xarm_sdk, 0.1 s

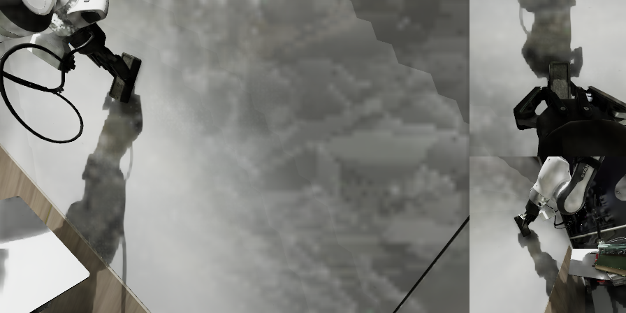R 582 157 436, 90 -5 -44, 5 100 -2, 50. Camera 100 -428 509, 92 36 -19, 40 -80 44
arm.set_servo_cartesian([582.0, 157.0, 435.5, -177.2, 64.0, 179.8])
arm.set_gripper_position(476)

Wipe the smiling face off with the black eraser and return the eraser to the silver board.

arm.set_servo_cartesian([588.9, 104.7, 434.6, -180.5, 63.1, 177.8])
arm.set_gripper_position(79)
